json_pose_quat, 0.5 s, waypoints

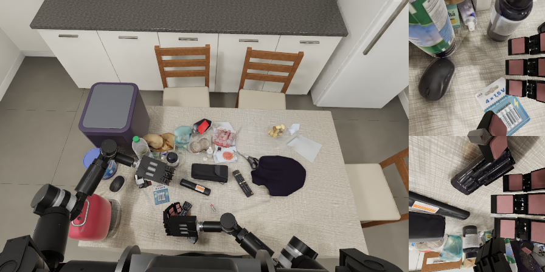R 288 121 41, -12 40 -91, 63 73 24, 27, tips -25 92 160, -29 133 161, -41 135 121, -38 156 97. L 459 269 100, -74 -11 -67, -53 71 46, 54, tips -23 -98 158, -28 -154 168, -32 -174 142, -30 -194 115. Camera 79 -17 1371, 47 1 -88, 3 -100 0
{"right": {"position": [0.288, 0.121, 0.041], "rotation": [0.127, -0.320, -0.923, -0.174], "gripper": 0.027, "thumb": [-0.025, 0.092, 0.160], "index": [-0.029, 0.133, 0.161], "middle": [-0.041, 0.135, 0.121], "ring": [-0.038, 0.156, 0.097]}, "left": {"position": [0.459, 0.269, 0.100], "rotation": [0.394, 0.367, -0.836, -0.105], "gripper": 0.054, "thumb": [-0.023, -0.098, 0.158], "index": [-0.028, -0.154, 0.168], "middle": [-0.032, -0.174, 0.142], "ring": [-0.030, -0.194, 0.115]}}

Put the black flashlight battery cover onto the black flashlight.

{"right": {"rotation": [0.128, -0.320, -0.922, -0.178], "gripper": 0.066, "thumb": [-0.026, 0.092, 0.160], "index": [-0.018, 0.162, 0.187], "middle": [-0.024, 0.181, 0.160], "ring": [-0.021, 0.201, 0.132]}, "left": {"gripper": 0.096, "thumb": [-0.027, -0.095, 0.161], "index": [0.009, -0.195, 0.198], "middle": [0.004, -0.218, 0.172], "ring": [0.005, -0.238, 0.142]}}
